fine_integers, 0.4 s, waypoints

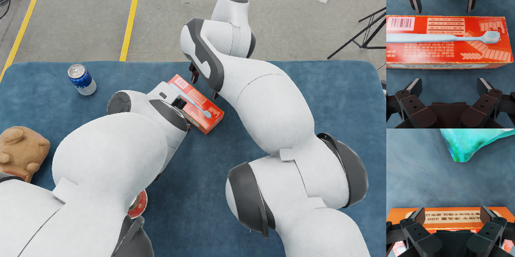R 706 -41 45, -24 19 -95, -66 -75 2, 85. L 593 47 47, 34 -33 -88, -67 -74 2, 85. Camera 216 -6 859, 39 0 -92, 2 -100 1
70583,-4115,4520,-28147,10738,4508,8468,59295,4684,4678,26841,-10279,6615,8491

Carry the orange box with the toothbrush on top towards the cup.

69029,-2221,2360,-27957,10663,4703,8500,62766,3052,2248,26766,-10208,7249,8489
